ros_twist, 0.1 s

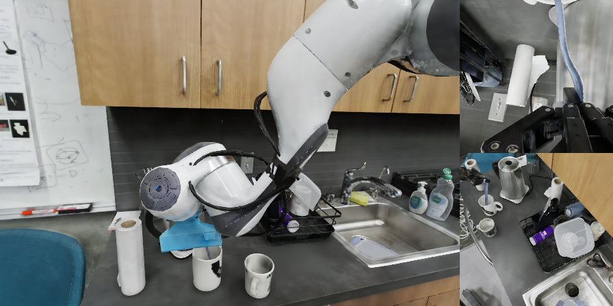R 612 234 213, 65 -52 -56, 54 83 -14, 1. Camera 65 506 549, 79 -55 -25, -56 -82 4

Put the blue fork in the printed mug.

twist: {linear: {x: -0.008, y: -0.002, z: -0.047}, angular: {x: 0.00, y: 0.00, z: 0.00}}
gripper: {position: 0.000}
